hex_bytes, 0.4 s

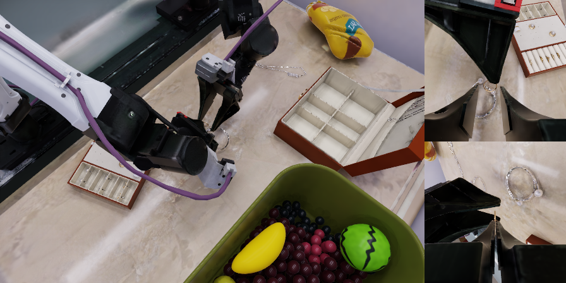R -25 529 303, 57 65 50, -40 76 -52, 1. L -9 539 322, -55 36 -75, -81 -1 59, 34. Camera 622, 0 89 45, 100 0 0

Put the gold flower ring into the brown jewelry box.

800800800800800800FFF8058047FA8008008009BF
